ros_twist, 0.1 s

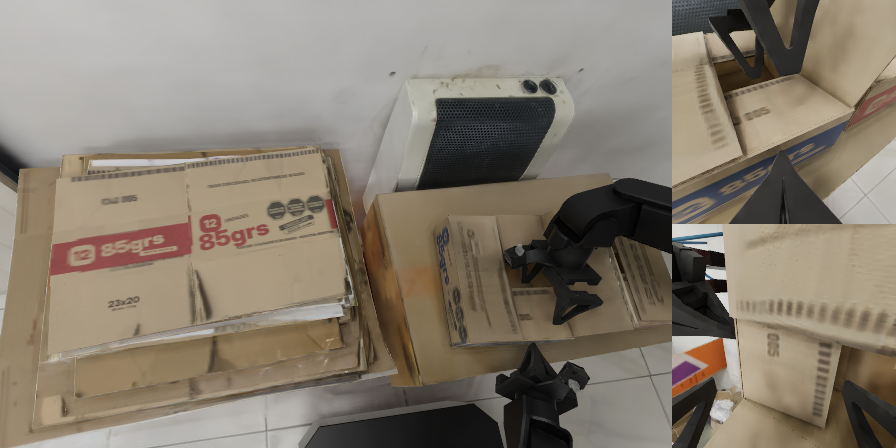R 405 -130 109, -55 10 -83, 83 -4 -55, 99. L 321 -101 80, 80 -46 -37, -50 -87 0, 0. Camera 315 322 733, 38 -15 -92, -12 -99 11

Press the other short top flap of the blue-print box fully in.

right_twist: {linear: {x: -0.017, y: -0.001, z: -0.027}, angular: {x: 0.00, y: 0.00, z: 0.00}}
right_gripper: {position: 0.100}
left_twist: {linear: {x: -0.005, y: -0.001, z: -0.006}, angular: {x: 0.00, y: 0.00, z: 0.00}}
left_gripper: {position: 0.000}
